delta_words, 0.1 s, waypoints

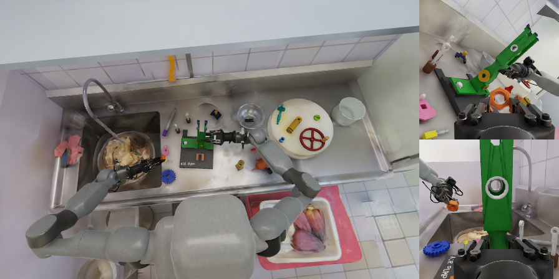R -57 1142 421, -99 15 4, 4 1 100, 28. L -270 1125 291, 89 18 42, 42 -70 -58, 34. Camera 1285, -1 94 34, 100 2 0

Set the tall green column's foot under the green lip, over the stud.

R left 7 down 3 tipright 3 close 28 L down 1 tipaway 0 close 34
